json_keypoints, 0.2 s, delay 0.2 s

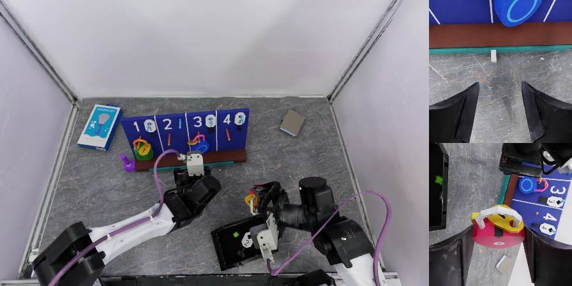R 229 -154 207, 30 75 -59, 62 32 72, 66. L 337 30 82, 82 4 -57, 6 -100 2, 60. Camera 56 -23 877, 47 -2 -88, -2 -100 1
{"right": {"points": [192.8, -243.9, 278.2, 202.3, -168.3, 176.0, 255.5, -140.6, 237.6]}, "left": {"points": [238.3, 25.5, 150.2, 339.7, -9.8, 83.3, 334.6, 69.9, 81.3]}}

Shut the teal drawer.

{"right": {"points": [192.8, -244.0, 278.2, 215.2, -161.9, 190.7, 242.8, -147.5, 222.6]}, "left": {"points": [229.5, 30.0, 147.4, 330.6, -1.3, 78.2, 324.3, 78.4, 79.1]}}
